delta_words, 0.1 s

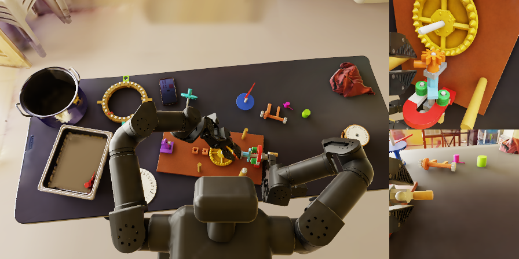R 318 1290 392, 12 58 80, -9 81 -58, 33. L 159 1262 399, 50 82 -29, 87 -46 20, 20. Camera 1351, -2 92 39, 100 2 0

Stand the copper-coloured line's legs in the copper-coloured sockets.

R right 26 up 16 near 12 tipaway 1 cw 2 tipleft 2 open 1 L left 11 up 40 away 7 tipaway 1 ccw 1 tipright 1 open 1
